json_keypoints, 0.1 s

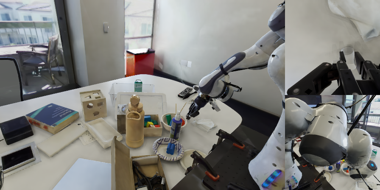R 482 -305 26, 31 26 -92, -64 77 0, 22. Camera 37 527 630, 65 -61 -46, -67 -74 4
{"arm": {"points": [445.2, -336.1, 136.3, 495.8, -321.1, 26.4, 468.6, -288.9, 26.4]}}

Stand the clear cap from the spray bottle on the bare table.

{"arm": {"points": [444.1, -336.1, 133.8, 501.6, -329.3, 23.9, 460.6, -280.6, 23.9]}}
